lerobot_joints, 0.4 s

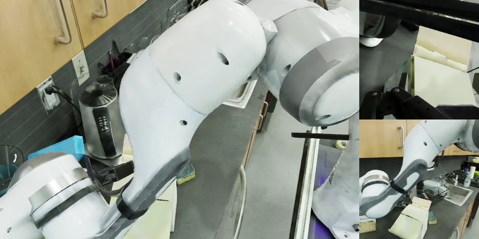R joints 38 45 -4 -87 -39 88 -72, 542 167 208, -7 -84 -54, -83 -25 49, 89. Camera 241 528 801, 26 -67 -69, -93 -36 0
{"j1.pos": 38.4, "j2.pos": 44.9, "j3.pos": -4.3, "j4.pos": -87.3, "j5.pos": -39.0, "j6.pos": 87.9, "j7.pos": -71.9, "grip.pos": 100}

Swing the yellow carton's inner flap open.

{"j1.pos": 38.5, "j2.pos": 50.7, "j3.pos": -4.6, "j4.pos": -82.1, "j5.pos": -39.7, "j6.pos": 84.4, "j7.pos": -74.3, "grip.pos": 100}
